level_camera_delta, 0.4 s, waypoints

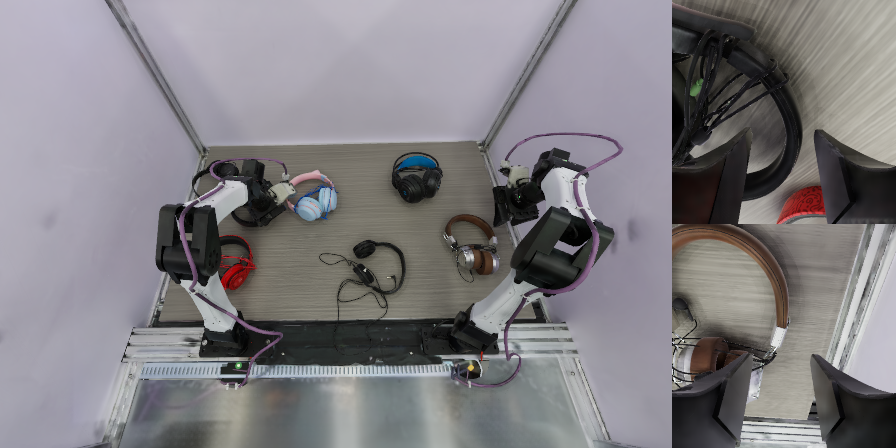R 488 741 439, -3 97 26, 100 1 8, 50. L -264 813 512, 12 94 32, 56 21 -80, 50. Camera 855, -2 86 51, 100 2 0

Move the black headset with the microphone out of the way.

R500500500500500500499 L500515492496501501499
